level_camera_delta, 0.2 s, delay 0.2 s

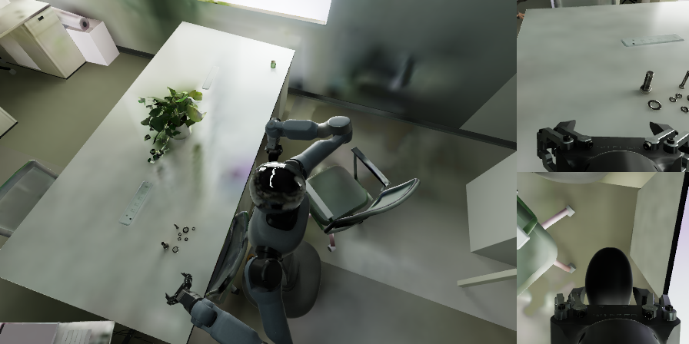R 101 1343 941, 6 99 13, -98 3 22, 66. L -409 1315 167, -65 61 45, 55 -3 83, 103. Camera 1448, 0 86 52, 100 0 0

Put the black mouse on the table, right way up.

R303500398474489527460
